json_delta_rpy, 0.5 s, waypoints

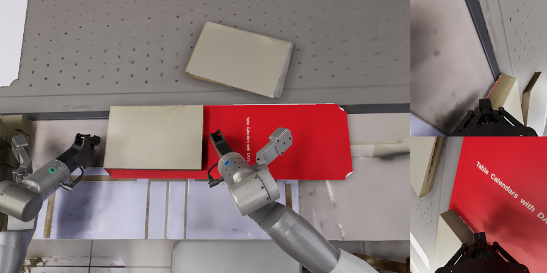R 420 46 26, 62 31 -72, -64 -33 -69, 0. L 421 335 24, 70 -28 -66, 61 -25 75, 0. Camera 154 -3 864, 31 8 -95, 2 -100 -8

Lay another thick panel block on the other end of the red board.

{"right": {"position": {"x": 23.9, "y": -31.1, "z": 46.3}, "rotation": {"roll": 0.0, "pitch": 0.3, "yaw": -4.6}}, "left": {"position": {"x": 38.7, "y": -32.0, "z": 47.7}, "rotation": {"roll": 0.5, "pitch": 0.9, "yaw": -2.8}}}
